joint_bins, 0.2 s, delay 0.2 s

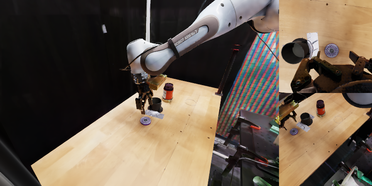R joints 12 47 12 -78 -8 113 14, 637 251 94, -19 -5 -98, -18 98 -1, 88. Camera 356 660 477, 55 -67 -50, -78 -63 -1

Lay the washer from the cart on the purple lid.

128 128 127 128 129 128 128 254
